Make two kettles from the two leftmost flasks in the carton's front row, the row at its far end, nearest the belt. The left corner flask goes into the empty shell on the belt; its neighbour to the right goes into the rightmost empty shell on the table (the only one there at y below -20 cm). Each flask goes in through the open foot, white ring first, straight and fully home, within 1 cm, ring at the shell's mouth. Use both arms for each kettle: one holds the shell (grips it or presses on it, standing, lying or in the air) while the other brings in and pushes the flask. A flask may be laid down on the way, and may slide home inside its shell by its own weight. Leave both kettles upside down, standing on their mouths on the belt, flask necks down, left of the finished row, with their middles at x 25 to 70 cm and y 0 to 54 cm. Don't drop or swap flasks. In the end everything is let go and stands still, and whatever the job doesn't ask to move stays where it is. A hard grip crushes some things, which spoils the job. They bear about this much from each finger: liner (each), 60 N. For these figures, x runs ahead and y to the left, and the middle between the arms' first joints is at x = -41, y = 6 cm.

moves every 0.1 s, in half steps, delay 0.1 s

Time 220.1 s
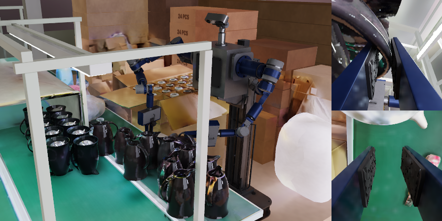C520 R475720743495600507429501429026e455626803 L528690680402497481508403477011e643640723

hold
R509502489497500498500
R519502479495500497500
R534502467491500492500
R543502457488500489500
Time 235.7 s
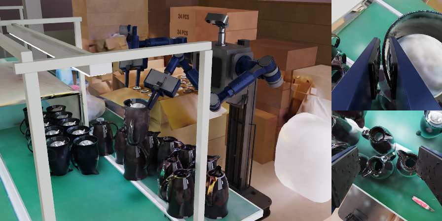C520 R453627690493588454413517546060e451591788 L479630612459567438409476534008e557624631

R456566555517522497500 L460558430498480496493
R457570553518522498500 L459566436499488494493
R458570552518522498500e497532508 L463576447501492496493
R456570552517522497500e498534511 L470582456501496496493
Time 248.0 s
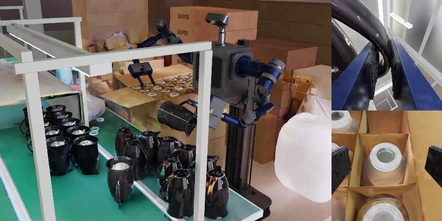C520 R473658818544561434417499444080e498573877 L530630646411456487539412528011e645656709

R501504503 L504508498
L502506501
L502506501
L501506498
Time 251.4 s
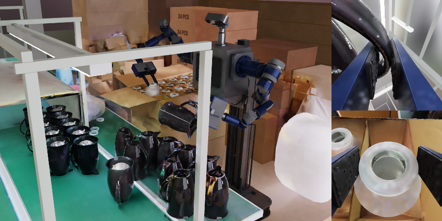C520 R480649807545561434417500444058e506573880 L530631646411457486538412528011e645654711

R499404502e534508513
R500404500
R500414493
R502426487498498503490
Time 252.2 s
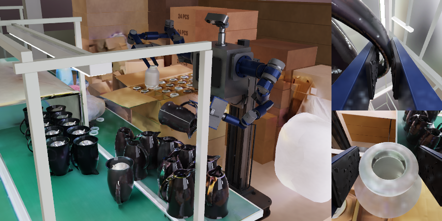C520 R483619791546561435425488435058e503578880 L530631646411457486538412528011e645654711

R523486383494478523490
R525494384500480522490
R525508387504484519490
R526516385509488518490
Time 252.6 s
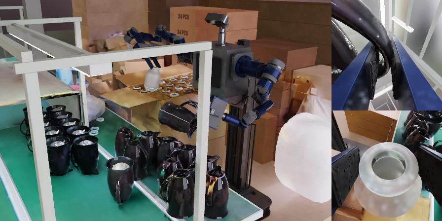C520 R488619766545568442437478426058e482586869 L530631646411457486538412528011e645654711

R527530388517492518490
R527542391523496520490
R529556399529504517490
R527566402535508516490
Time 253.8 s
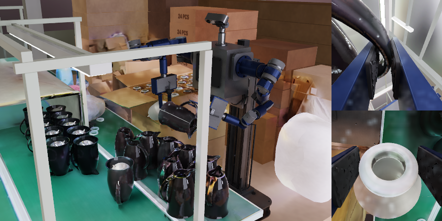C520 R502669715498600504423501436058e461599768 L530631646411457486538412528011e645654711

R519614472526504537490
R517614478525502538490
R516612484521500541490
R518614488520498542490
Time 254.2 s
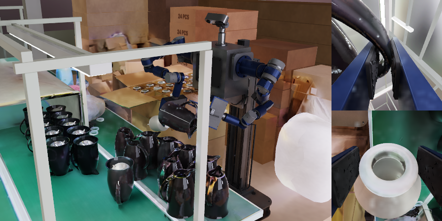C520 R504694711470592523422490438058e483612746 L530631646411457486538412528011e645654711

R513606492518496541490e633578445
R515600496515494539490e637580464
R512578501509496523490
R510558499503498509490
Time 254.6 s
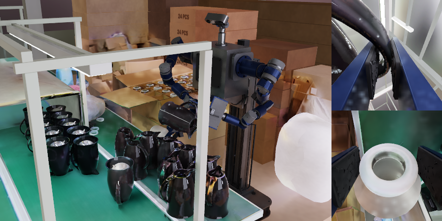C520 R508715710447579531428478434058e506625737 L530631646411457486538412528011e645654711

R503542499
R502530501
R503522502
R500516500
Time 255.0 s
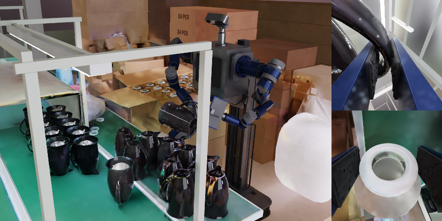C520 R507723710445578532428476435058e513629737 L530631646411457486538412528011e645654711

R500506500
R500500500
hold
hold
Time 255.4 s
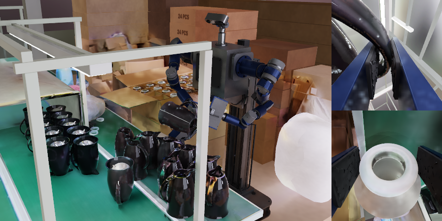C520 R507724710445578532428476434058e514630737 L530631646411457486538412528011e645654711

hold
hold
R500500500500500500519
R500500500500500500519
R500500500500500500511
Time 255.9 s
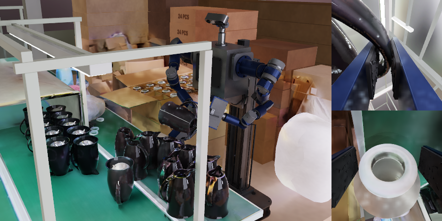C520 R507724710445577532428476434076e514630737 L530631646411457486538412528011e645654711

hold
R503490499 L504500501494496498490
R504480498499500497500 L508500503489494498490
R509462494498500492500 L517500511482486495490
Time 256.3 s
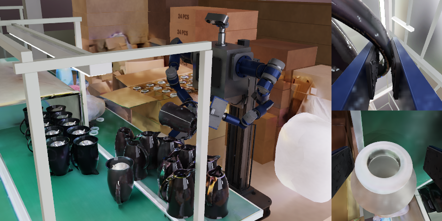C520 R508721709446578531429477434076e511628737 L531631646411457485536413533011e645651714

R513444492499502487500 L525500517474480492490
R512440493496504471500 L542512528475476491490
R511440495491504456500 L555518539475472491490
R500454500492506451500 L559532544502484497490
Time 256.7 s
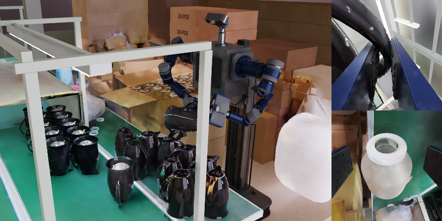C520 R511709708464589529424491436076e497622740 L540632652411459478523421557011e648640721

R496468502491506448500 L557544548528498504490
R474474524489506452500 L548548544543510507490
R452476547487504455500e381516617 L539548538553516511490
R435480565487500472460e397516626 L522562543556518506490e521478502
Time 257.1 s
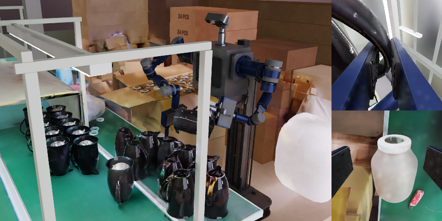C520 R507703713500598522424514437076e474619756 L550641662413462470530409530011e653628727

R421486575488500489460 L502578547554522498490e514486500
R421492579490498501473 L478586543541518486490
R418496583490498508486 L459590540528514476490
R423510579489496509494 L445588535517512471490
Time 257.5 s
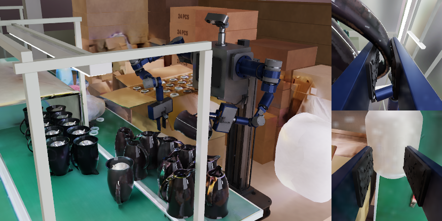C520 R492701729502599513426511434028e458620781 L546660671406480472522403495011e655626727

R423524576491498511500 L437584533507512468490
R436554563493498510500e488524593 L431582528500510464490e472512505
R449578550494498508500e502542576 L428580524494508462490e467512507
R473574533 L440566518494506469490
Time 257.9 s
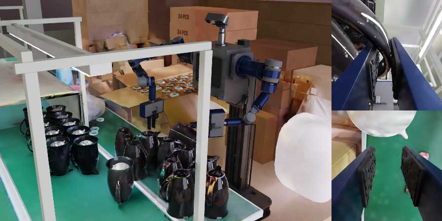C520 R478711742495600507427501432026e453621799 L532679677402507479495400493011e652628727

R490564515 L451552515494504477490
R498536503 L467540514494502487490
R500512500 L482534512
R502504501 L488526511
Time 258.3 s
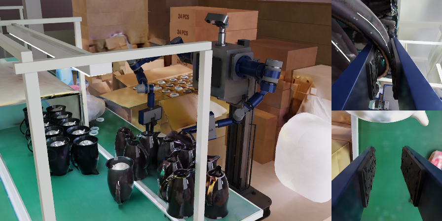C520 R476720745494600507427501432026e455625803 L524687681403516481484401496010e647631727

L489522509
L494512506
hold
hold
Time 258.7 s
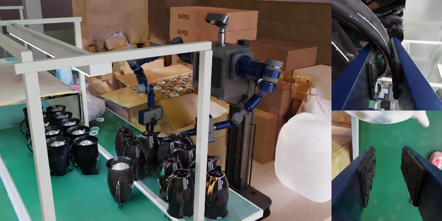C520 R476720745494600507427501432026e455626803 L523691682403517481484401496010e645633727

hold
R509500489497500498500
R519502479493500496500
R531502465491500492500
R541502453489500488500
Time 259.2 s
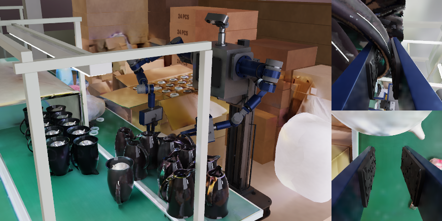C520 R480720740497600503427500432026e455627802 L523691682403517481484401496010e645633727

R544502452488500489500
R544502452488500489500
R536502461489500491500
R531502468491500492500e511524498
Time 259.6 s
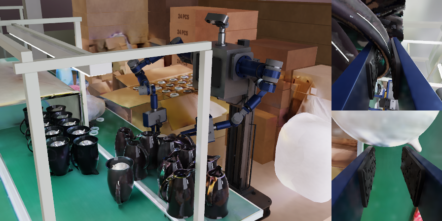C520 R488721730505600494427500432026e457630800 L523691682403517481484401496010e645633727

R525502473491500492500e511524502
R525502473491500492500
R525496473491500492500
R526492472489500491500
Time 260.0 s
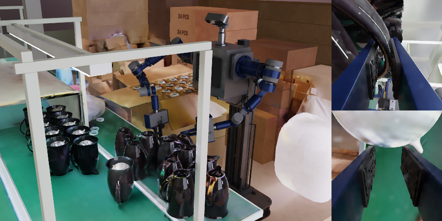C520 R493721726511599489427500432026e459634800 L523690681403516480484401497011e645633727

R531488468487500487500
R526488472489500488500
R532486463484500487500
R542484456482500483500
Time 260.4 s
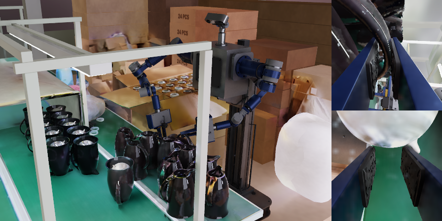C520 R500718717520595478427500431026e460636801 L523691681403516480484401496010e645633727

R543492457484502484500
R538500461486502486500e521534504
R526504472491500492500e519528501
R517504482495500497500
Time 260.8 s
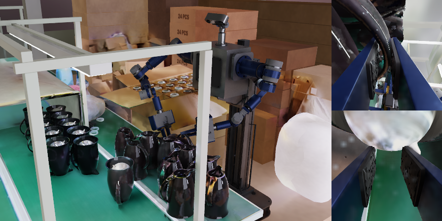C520 R507717709529590468426500432026e462641802 L523691681403517480484401496010e645633727

R514506486495500497500
R514506486
R513506487498500496500
R513506487
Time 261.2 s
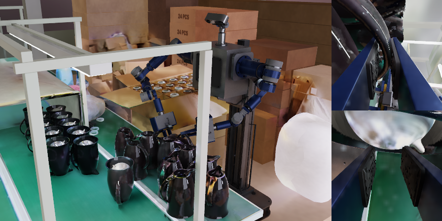C520 R509719706530589466426500433026e464643801 L523691681403517480484401496010e645633727

R509504494
hold
hold
hold
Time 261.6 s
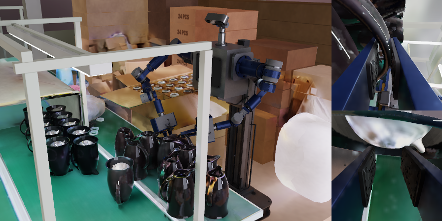C520 R510719706531589466426500433026e464643801 L523691681404517480484401496010e645633727

R492494509
R483490518
R468484534 L500498500
R453478548 L501496498
R454466522496508492540 L520486499508510506491
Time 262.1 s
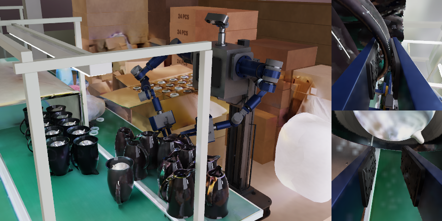C520 R506716712532588466427500432026e462641807 L523691682403517480484401496010e647634726

R462456492491516484540 L538474501515518510491
R463434476487524479520 L564488502522528517491
R463416468484530477500 L588504501533536522491
R470410473483530479500e503498543 L588508498534538525491
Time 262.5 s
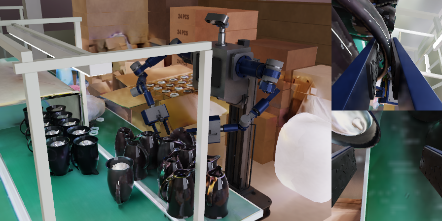C520 R497701707537579452417505445068e460637816 L537689682400507502493402480010e658642716

R477406477483528482500e505498542 L582508497537536527491
R484404484482526483500 L555488489542526528491
R487402487481524485500 L534468485546520528491
R489402491481524485500 L498440482546508528491
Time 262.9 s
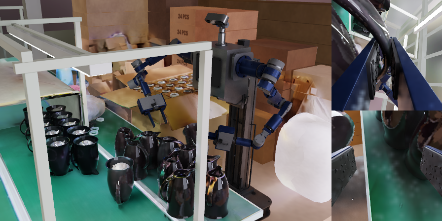C520 R493680703535567434408511462068e461634826 L549686681404481521506414450010e665654700

R493400493482524488500 L468424479545498526491e455516513
R495402497482524491500 L450418478542492523491e445504535
R498398499481524489500e506486538 L441420477535488519491
R500398500481522492500e507486533 L437422472532490517491
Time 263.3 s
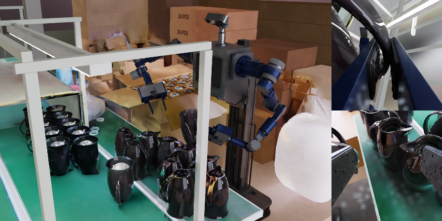C520 R492657702527553420404516478068e460629834 L540670677408461507522434428010e656658701

R500400500481522492500 L436428469528492519491
R504400505481520492500 L432430464524492521491
R504402505482520495500 L434434463522494522491e422510513
R506404506483520496500 L434440458519496522491e417514502
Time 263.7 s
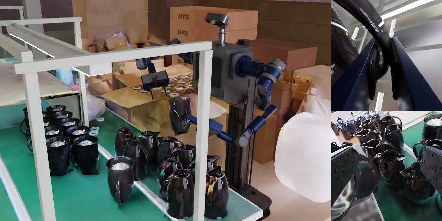C520 R493637702517540410403521491069e460624839 L525656669415448494535453419010e644660704

R506410506483518496500 L437446458515498520491
R504436505488514499500 L453462469509500516491
R503460502493508500500 L472474481505500511491
R502480501 L488488489
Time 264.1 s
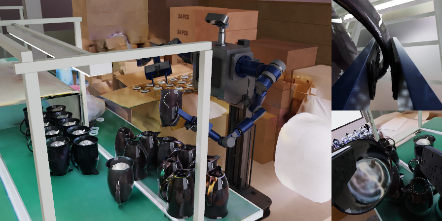C520 R494622704507532406403523500069e459620839 L515648663422439489541463417010e632662703

R502496501 L498496496
hold
hold
hold
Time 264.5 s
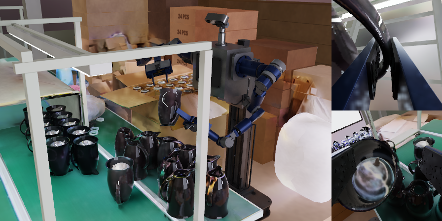C520 R494622704507531405403523500069e459620839 L515647662422439488542463417010e630663702

R499508494497502505460
R498516489493504507460
R497522483490504508472
R497526479489502509485
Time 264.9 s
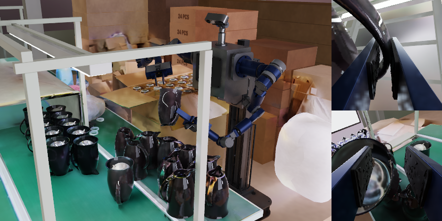C520 R493624701503527404402518502024e460625837 L515647662422438488541464417010e630663702

R498526474492502509494
R499526473494502506500
R501522474
R499520476
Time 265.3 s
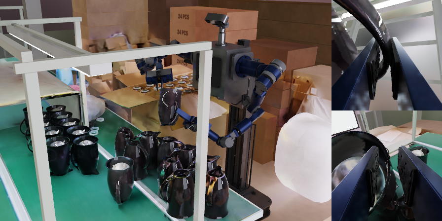C520 R493630696501522403401513502019e463635834 L515647662422438488541464417010e630663702

R501516481
R501512484
R499506490499500502481
R499502497499500502481e496492499
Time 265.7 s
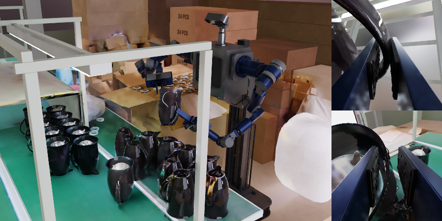C520 R493632693502522402401512501007e465639831 L515647662422439488542464417010e630663702

R500500500499502497494e494490501
R500498500499502497494
R500500500500500500494
hold
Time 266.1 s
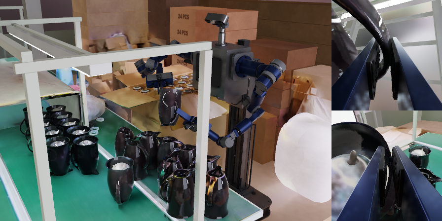C520 R493633692501522402401513502007e464638831 L515647662422439488541464417010e630663703

hold
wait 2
L500500500500500500523
L500500500500500500523
L500502500498498499509
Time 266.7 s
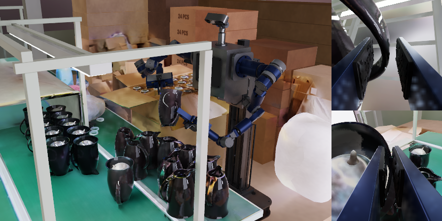C520 R493634693501523403401513502007e464638831 L515646663423438488541465416031e630663703

hold
L509510501
L519516503
L537530506
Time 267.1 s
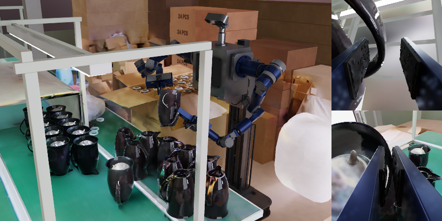C520 R493634693501523403401513502006e464638831 L517647663423437488541465416031e631663702

L552544508
R486490493499506497494e493494488 L544538506
R470484484501510496494e491498474 L531526504
R446474469500518493494 L515514503
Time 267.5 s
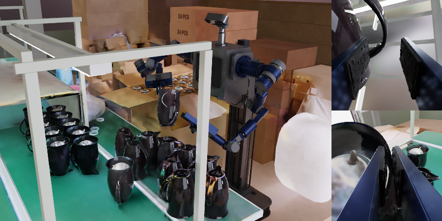C520 R490632691497523403401514506006e463638827 L526655664423437488541465416031e635663702

R427466458501526488494 L504502501
R421462452501528488494 L500500500
R422468450501528488494
R421478449501528491494
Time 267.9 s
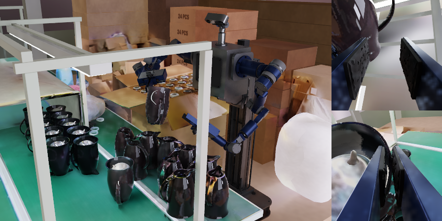C520 R473626681479525406406522527006e463641812 L527655664423438488541465416031e636663702

R419484448501526491494
R421492445501526491494
R421502445503526492494e526516414
R427514444503524495494e532518420
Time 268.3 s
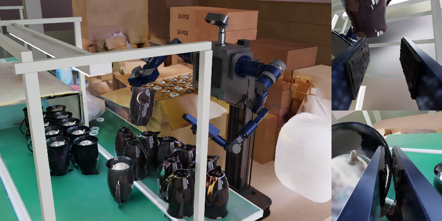C520 R455624670462529412415526545006e465643795 L527655664423438488541465416031e636663702

R428522442502524497494
R431536444504522498494
R436544445506518499494
R440552446507516500494
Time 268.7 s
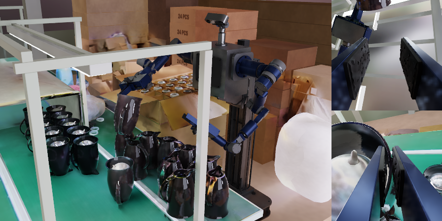C520 R439632658449532421424526560007e471645780 L527655664423438488541465416031e636663702

R442556447507516500494
R447560450507516497494e536500442
R447562450508516496494e537494438
R452572453513514492494
